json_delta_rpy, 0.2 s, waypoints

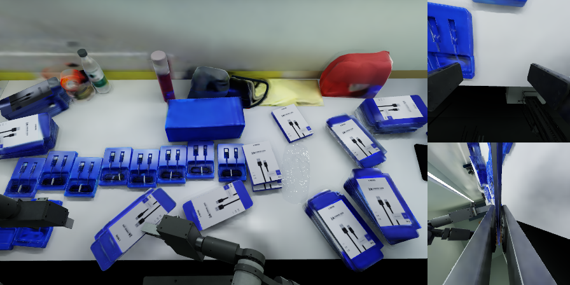R 350 138 105, 26 92 -30, -30 -21 -93, 4. L 366 415 97, -3 1 -100, 2 -100 -1, 86. Camera 259 -46 800, 47 0 -89, -1 -100 0

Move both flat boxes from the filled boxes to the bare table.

{"right": {"position": {"x": -6.8, "y": 1.2, "z": -30.2}, "rotation": {"roll": -4.5, "pitch": 2.5, "yaw": 0.4}, "grip": 0.01}, "left": {"position": {"x": -1.0, "y": -2.0, "z": -2.0}}}
